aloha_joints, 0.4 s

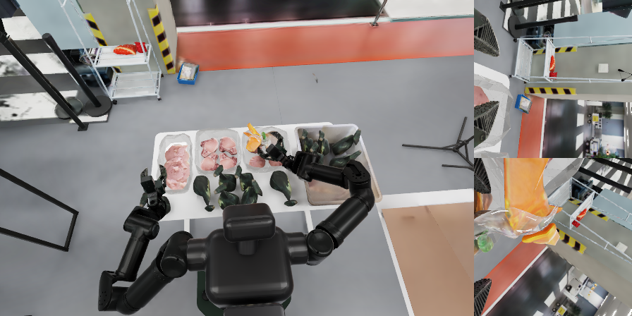R joints 89 -126 -61 -102 -56 -1 -27, 630 -142 220, 86 42 -30, 52 -68 52, 95. L joints 39 46 31 -142 62 23 37, 451 422 283, 94 24 -26, 24 -97 0, 57. Camera -132 31 1374, 49 -2 -87, -5 -100 -1
[0.682, 0.797, 0.544, -2.478, 1.089, 0.405, 0.641, 0.60, 1.559, -2.195, -1.065, -1.773, -0.986, -0.025, -0.465, 1.00]

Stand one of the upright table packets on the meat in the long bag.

[1.022, 0.565, 0.750, -2.450, 0.954, 0.221, 0.168, 0.73, 1.419, -1.895, -0.953, -2.081, -0.723, 0.080, -0.354, 1.00]
